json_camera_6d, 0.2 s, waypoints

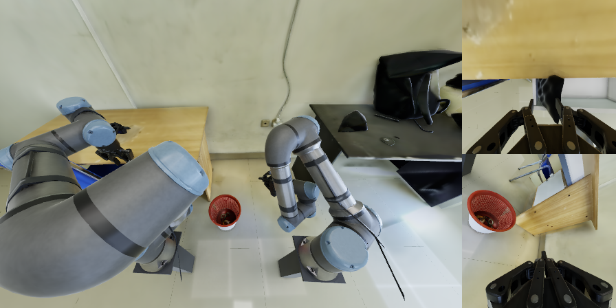R 190 156 883, -63 -5 78, -14 -97 -18, 0. L -522 45 674, -6 65 76, 100 3 6, 53. Camera 548, -3 -70 -72
{"right": {"position": [0.190, 0.156, 0.883], "rotation": [-0.765, 0.221, -0.605, -0.139, -0.974, -0.181], "gripper": 0.000}, "left": {"position": [-0.522, 0.045, 0.674], "rotation": [-0.015, -0.760, 0.650, 0.998, 0.029, 0.058], "gripper": 0.053}}

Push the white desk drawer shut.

{"right": {"position": [0.190, 0.156, 0.883], "rotation": [-0.765, 0.222, -0.605, -0.138, -0.974, -0.182], "gripper": 0.000}, "left": {"position": [-0.484, 0.045, 0.679], "rotation": [-0.003, -0.762, 0.648, 0.933, 0.231, 0.276], "gripper": 0.064}}
